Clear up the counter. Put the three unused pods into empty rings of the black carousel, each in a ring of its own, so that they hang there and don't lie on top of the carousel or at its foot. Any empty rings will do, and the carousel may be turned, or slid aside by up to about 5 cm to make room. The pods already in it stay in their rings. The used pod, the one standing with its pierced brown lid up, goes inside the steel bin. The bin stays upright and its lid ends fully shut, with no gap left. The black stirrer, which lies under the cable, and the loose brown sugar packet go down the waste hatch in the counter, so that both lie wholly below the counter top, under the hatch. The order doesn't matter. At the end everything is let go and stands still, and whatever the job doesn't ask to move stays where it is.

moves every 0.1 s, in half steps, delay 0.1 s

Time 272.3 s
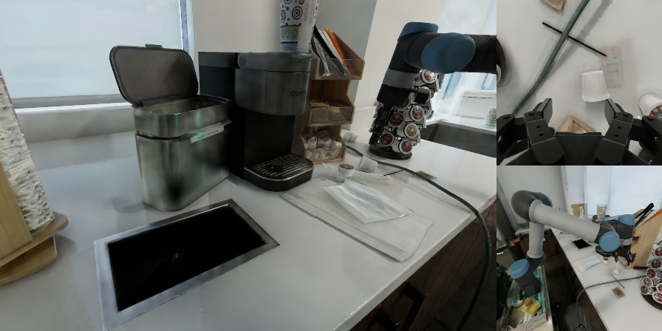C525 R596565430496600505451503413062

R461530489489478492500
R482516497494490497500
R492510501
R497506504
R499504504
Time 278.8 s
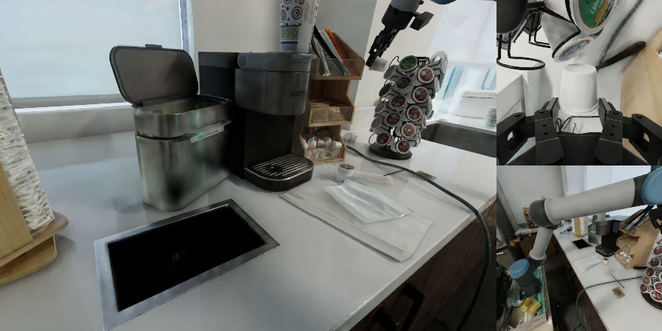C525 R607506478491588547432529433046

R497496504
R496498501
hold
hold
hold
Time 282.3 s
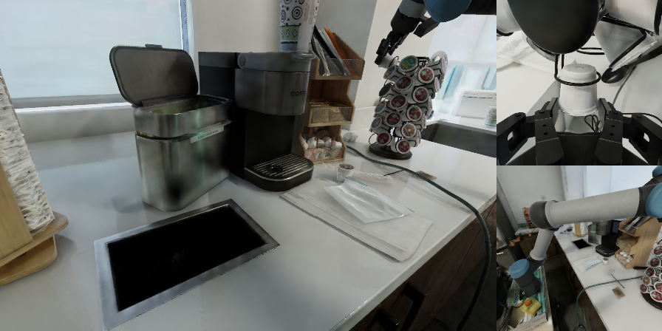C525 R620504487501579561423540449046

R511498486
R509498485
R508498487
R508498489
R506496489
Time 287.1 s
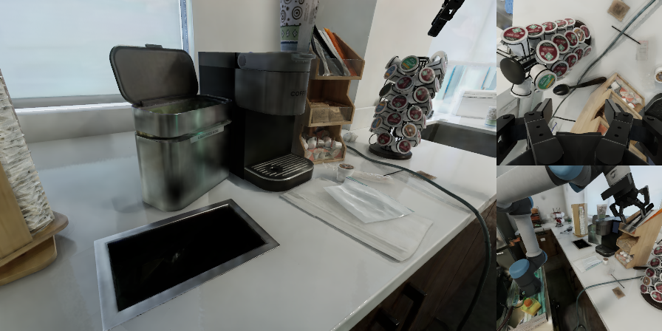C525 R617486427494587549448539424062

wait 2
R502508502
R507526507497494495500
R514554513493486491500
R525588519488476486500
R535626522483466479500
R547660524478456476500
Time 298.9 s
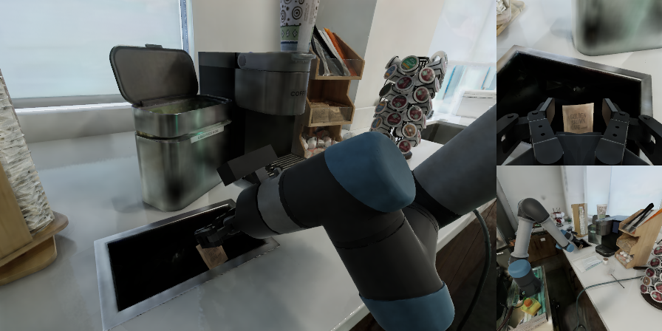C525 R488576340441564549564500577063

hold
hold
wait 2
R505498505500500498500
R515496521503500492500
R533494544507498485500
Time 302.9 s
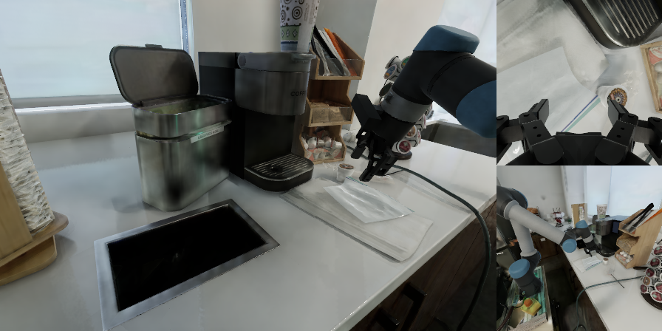C525 R573567390488593534502466594070

R642524642475460471500
R665528646471456471500
R682530645468452474500
R692532635467450478500
R694532621467450482500
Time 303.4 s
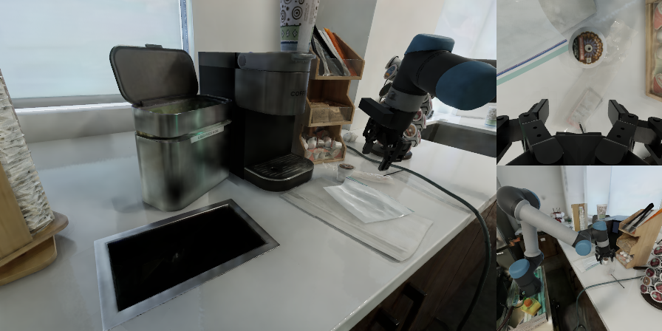C525 R594570410496598520478479595070

R687530603468454486500
R672528585471458491500
R645524564474466496500
R610520545480474497500
R572514529486484498500
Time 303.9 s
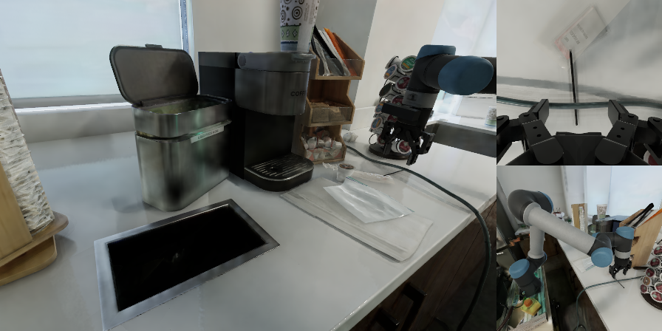C525 R622574426500600503454497589070

R542510517492490499500
R523506510496494499500
R511504506
R508504503
R504504503
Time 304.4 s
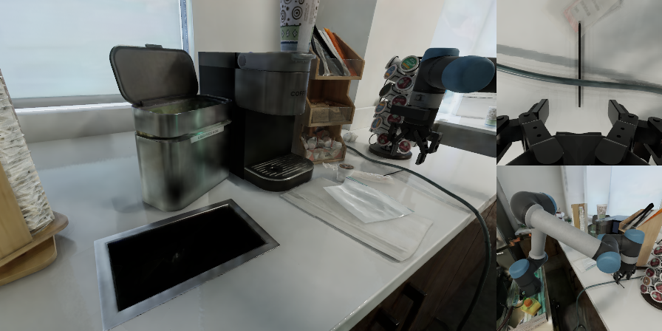C525 R627575428500600500450500587070

R502502502
R502502502
hold
hold
hold
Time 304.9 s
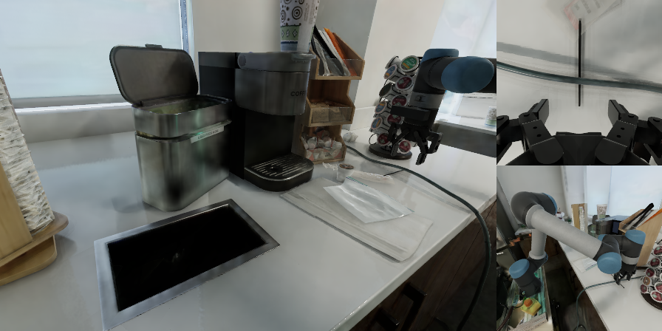C525 R627575428500600500450500586070

hold
R500516500
R500546502
R499562504
R498556502
R498542500
R498526498
R498516498
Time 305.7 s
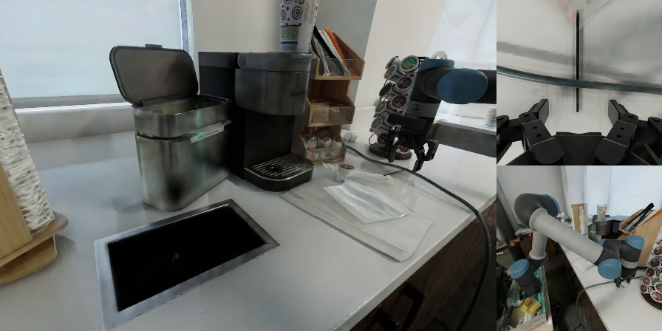C525 R627582429500600500450500586070

R498510498
R498506498
hold
hold
hold
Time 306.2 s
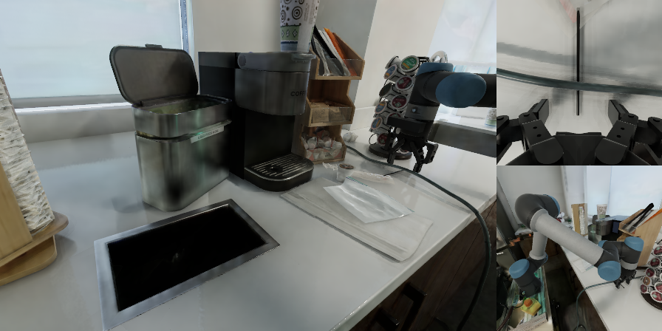C525 R627584429500600500450500587070

R498498500500498500460
R498498500500498500460
R498498500500498500460
hold
R500498500500500500460
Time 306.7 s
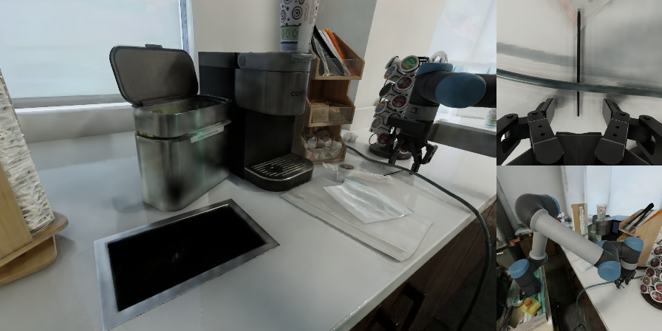C525 R627584429500600500449500586049

R500498500500500500460
R500494498500500500470
R500492498500500500470
R500494498500500500480
R502494500500500500494
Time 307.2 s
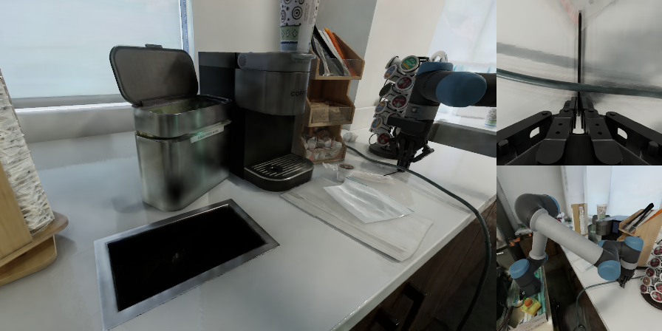C525 R627583428500600500449500586005

R502494500
R502494500
R502494502
R502496502
hold
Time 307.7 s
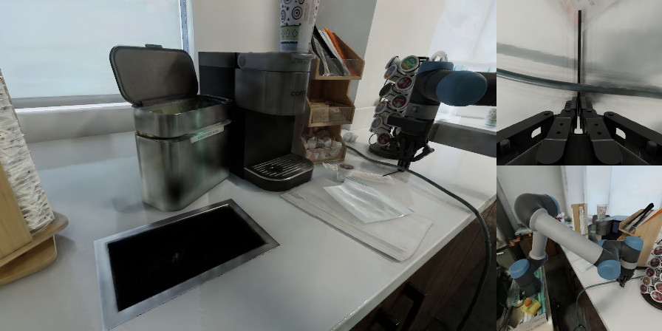C525 R627583428500600499449500586003

hold
hold
hold
hold
hold
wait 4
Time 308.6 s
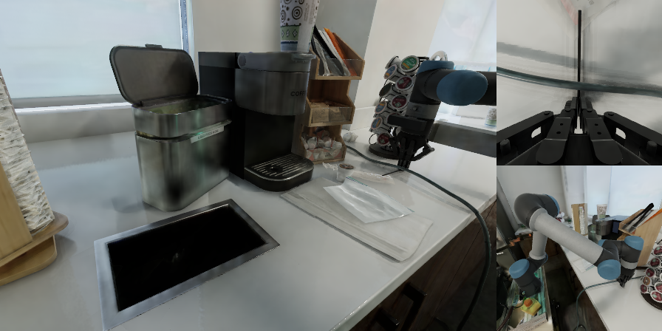C525 R627582428500600500449500586003

hold
hold
R498498500
R498496502
R510496500
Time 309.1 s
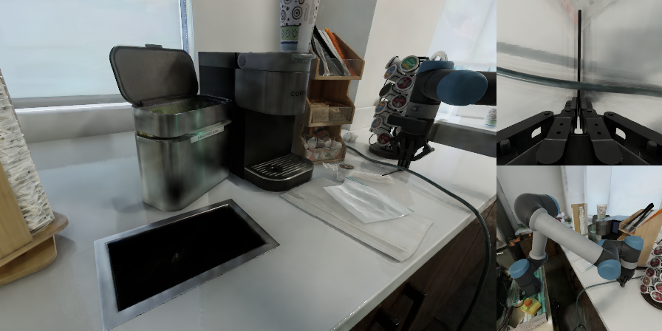C525 R627582428500600500449500586003

R521496497
R534498494
R542498493
R544500489
R540500491
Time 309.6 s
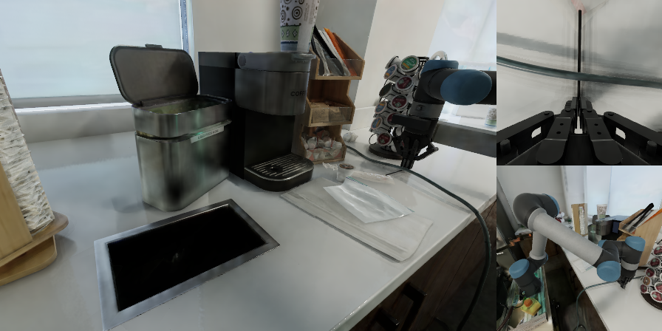C525 R631582428500600500449500586003

R542500489
R542500489
R545500487
R547500488
R547500488
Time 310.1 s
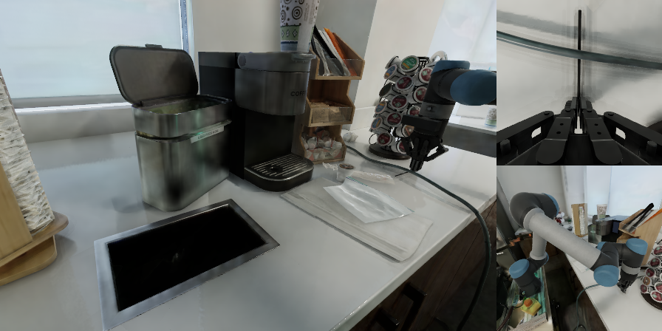C525 R638582427500600500449500586003

R542500489
R542500489
R542500489
R544500489
R545500487
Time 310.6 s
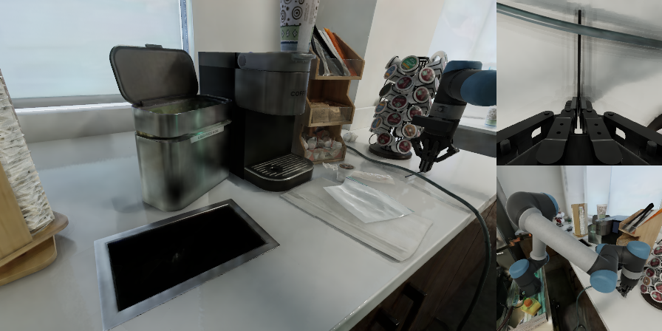C525 R644582426500600500449500586003

R545502487
R542502489
R534490490
R526478492
R517466493
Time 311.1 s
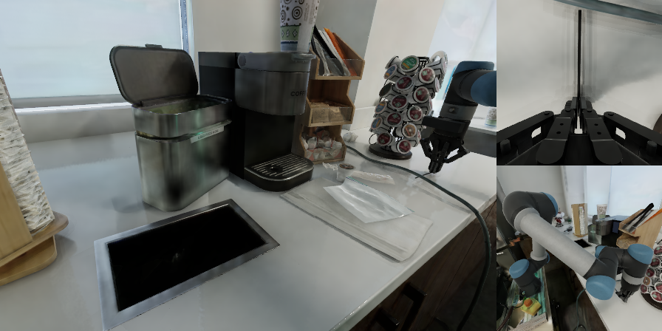C525 R651581425500600500449500586003

R513458494
R511452496
R511450496
R511450496
R509458497
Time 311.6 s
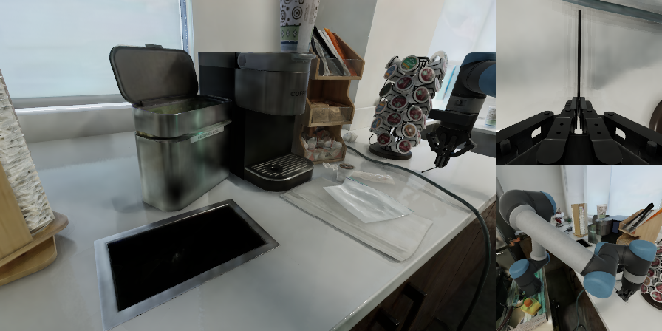C525 R653575424500600500449500586003

R507470497
R504480499
R502488498
R502494500
R500496500
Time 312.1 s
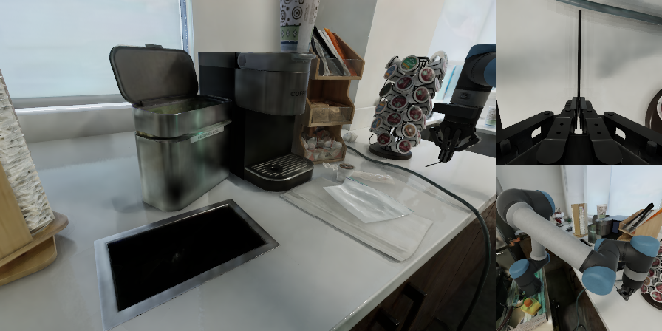C525 R654572424500600500449500586003

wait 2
R475496494
R409496476500498500497
R317498444500494500497
R225500400500492500497
R258502407500492500497
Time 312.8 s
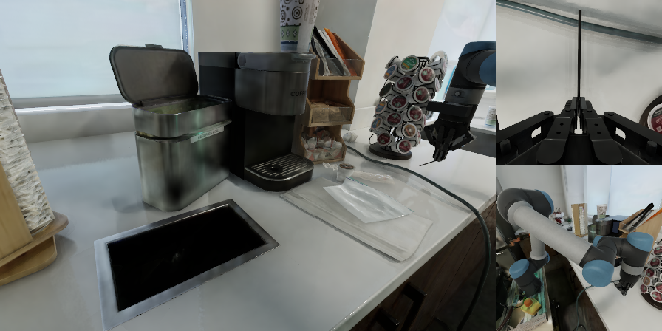C525 R640571421500600500448500585003

R217506366500492500497
R292506391500494500497
R264510352500492500497
R326510381
R307512349500494500497
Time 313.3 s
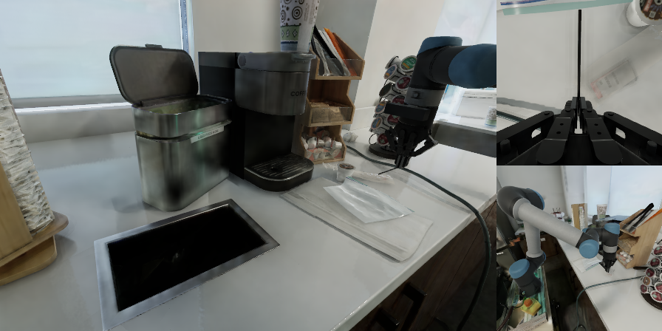C525 R607571405500600500445500584003

R317514336498494500497
R343514349498494500497
R388512385
R432510425
R465508457
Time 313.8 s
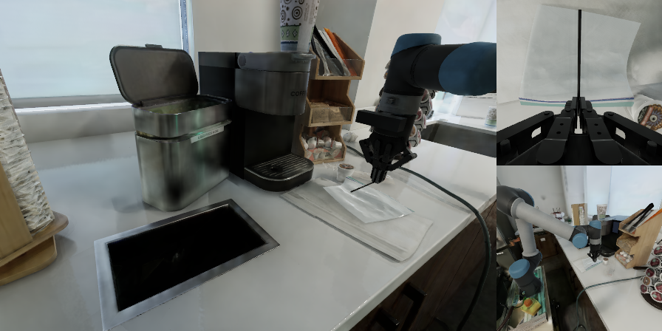C525 R582572384500600500443500582003

R482506477
R492504488
hold
R503502505
R507500507
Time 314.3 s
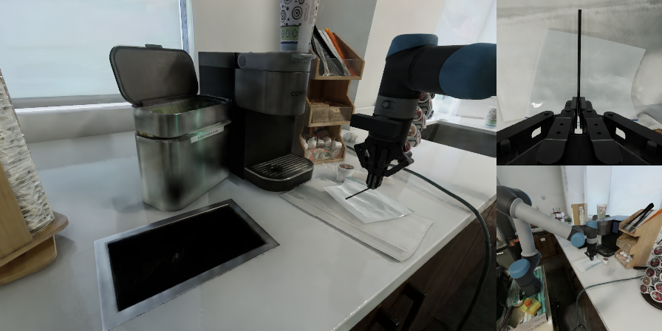C525 R578573379500600499442501581003

R507500507
R507500507
R505500507
R503500505
hold
